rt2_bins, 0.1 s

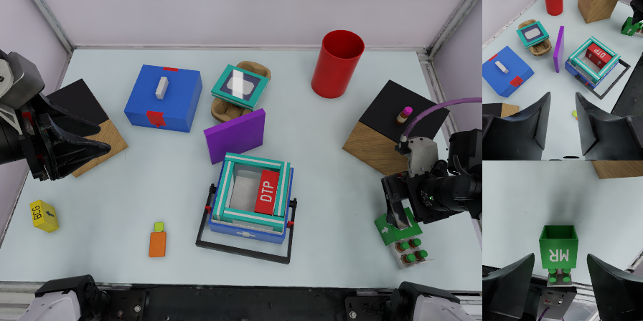R 196 -338 91, 32 8 -94, 29 -96 2, 78. L 225 221 334, 54 -75 -38, -81 -59 0, 36. Camera 0 -2 707, 45 2 -89, 2 -100 -1

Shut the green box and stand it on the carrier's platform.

0 126 129 124 129 129 128 27 128 128 128 128 128 128 151
